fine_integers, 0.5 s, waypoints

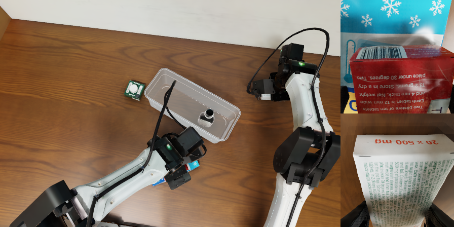R 556 -349 26, 21 -31 -93, 98 14 17, 47. L 236 16 48, 4 -7 -100, -85 -53 1, 89. Camera 156 13 777, 33 4 -94, 13 -99 1
55649,-34917,2555,18466,20611,-1364,4710,23564,1563,4812,27096,-14932,1121,8884

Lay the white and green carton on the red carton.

55171,-34022,5653,18200,20577,-1057,4090,24199,904,8446,27077,-14917,1165,8920
